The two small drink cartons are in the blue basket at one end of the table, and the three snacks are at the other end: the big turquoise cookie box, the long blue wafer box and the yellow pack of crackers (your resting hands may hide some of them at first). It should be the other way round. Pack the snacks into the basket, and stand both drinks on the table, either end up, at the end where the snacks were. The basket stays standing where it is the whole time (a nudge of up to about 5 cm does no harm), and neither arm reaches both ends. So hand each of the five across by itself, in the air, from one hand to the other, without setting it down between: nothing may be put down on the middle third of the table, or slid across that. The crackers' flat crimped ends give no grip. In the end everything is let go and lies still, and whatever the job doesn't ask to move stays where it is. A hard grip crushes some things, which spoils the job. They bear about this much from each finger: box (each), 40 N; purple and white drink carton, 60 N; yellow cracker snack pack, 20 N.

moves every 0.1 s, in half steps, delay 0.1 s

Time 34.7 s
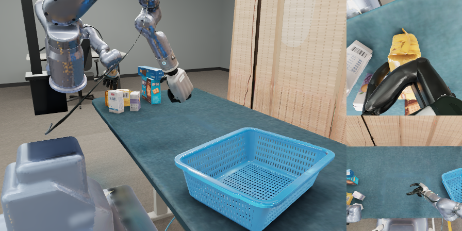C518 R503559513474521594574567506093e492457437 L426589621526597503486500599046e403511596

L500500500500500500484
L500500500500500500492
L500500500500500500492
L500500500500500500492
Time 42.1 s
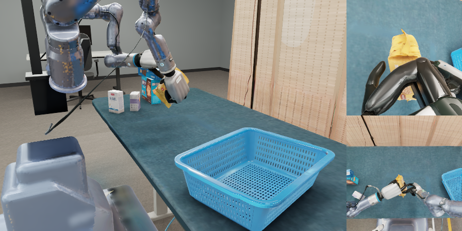C518 R500563523473522594572569504068e492458448 L503550534557581491541461417072e439487582

hold
R506496483 L492492503
R510492465497500501490 L484482506499498502500
R527486431490504497490 L475468524497488505500
R539480405485508495490 L468460538495480506500
R558480388475512492490 L469468569492468512500
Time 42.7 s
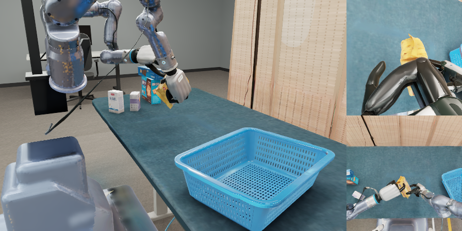C518 R503561512473527592572569501068e490454444 L499545536556582492546461420073e437483584

R558478393470512492490 L471478584489460514500
R570478400471516491490 L477488598489460514515
R579482405469518490490 L480494601489462514515
R583488407471518491490 L484500608491462514508
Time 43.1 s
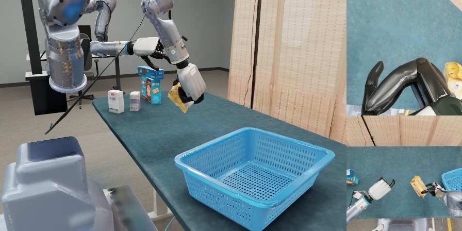C518 R516559489481550585576562481068e481443444 L494541553549587498568461438082e430477589

R583492407475518492490 L485504606492462512500
R582500398473516491490 L486506608494462513500
R579504396473516491490 L485508606491464514500
R566508390470514492490 L485508606491464514500
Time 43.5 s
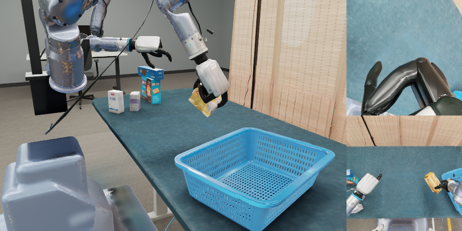C518 R532558469493567574577551462068e482444442 L491542574540591504585464461084e424471592

R556510383470514492490 L485510606491464514500
R542514376467512491490 L482510602491464514500e470466503
R534518374465512490490 L479508603493464514500e471466500
R521532377462512491490 L477508604491462514500
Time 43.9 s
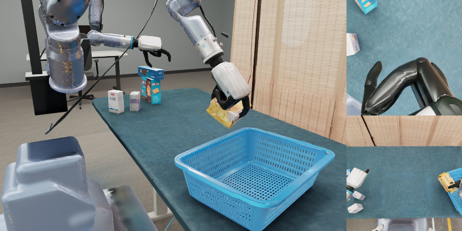C518 R543560445504581558576536445068e486448442 L487544595530595506595471487084e419464592

R515540381460512490490 L477508602491462514500
R508562400461510493490 L478508596491462514500
R507576417461510493490 L476508597491462514500
R501590443469508496490 L475508594489462513500
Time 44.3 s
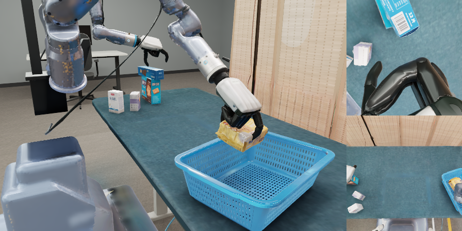C518 R547570423515593534571514431068e493460448 L482547616518598506597481516084e417457590

R499596460475506497490 L475508594489462514500
R498582477486504498490 L477510584491464514500
R494566488491502500490 L479510576492466512500
R502544492 L483514558491474509500
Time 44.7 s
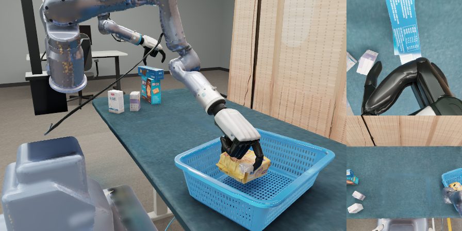C518 R547587417518596520569502427068e499481454 L477548634508600503590492542085e417453588

R499534497 L487514545492478507500
R500524496 L491516529495486506500
R501522498 L497514516497492505500
R497516501 L497510505
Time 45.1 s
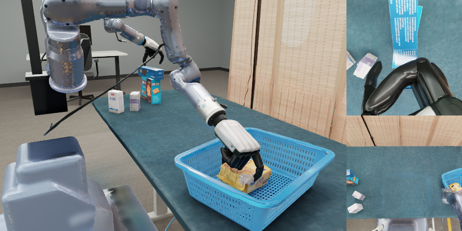C518 R547593416519597518568500427068e499489455 L475551643503600499584498554085e420454586

R496508503
R499502502
hold
hold
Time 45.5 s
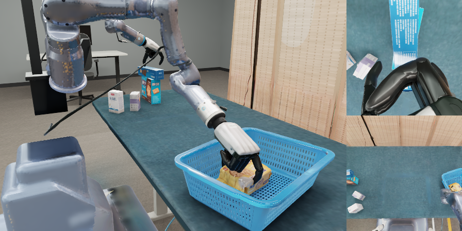C518 R547595415519597518568500427068e499490454 L475552643502600499584499555085e421454586

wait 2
R499502502500500500537 L500516500
R499502502500500500537 L500532500
R500500500500500500520 L498546499
R503498499498500499505 L500550500
